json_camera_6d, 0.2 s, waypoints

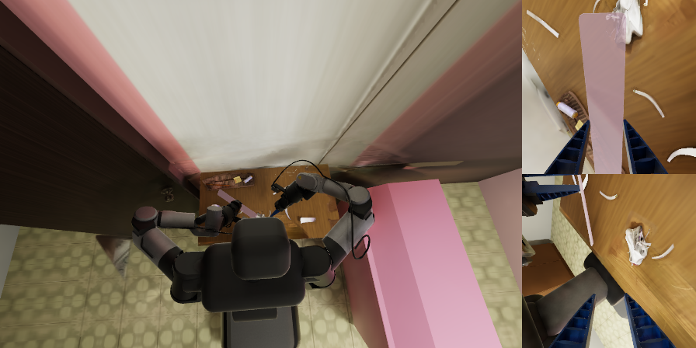R 70 210 1173, -55 64 53, 55 -19 81, 34. L -120 179 1227, 35 -9 93, -45 86 25, 37. Camera 1324, 0 -32 -95
{"right": {"position": [0.070, 0.210, 1.173], "rotation": [-0.626, -0.739, 0.249, 0.552, -0.195, 0.811], "gripper": 0.034}, "left": {"position": [-0.120, 0.179, 1.227], "rotation": [0.824, 0.506, -0.254, -0.449, 0.858, 0.251], "gripper": 0.037}}

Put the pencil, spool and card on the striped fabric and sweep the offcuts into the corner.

{"right": {"position": [0.070, 0.210, 1.173], "rotation": [-0.627, -0.739, 0.248, 0.551, -0.195, 0.811], "gripper": 0.035}, "left": {"position": [-0.112, 0.190, 1.224], "rotation": [0.791, 0.549, -0.270, -0.476, 0.830, 0.290], "gripper": 0.020}}
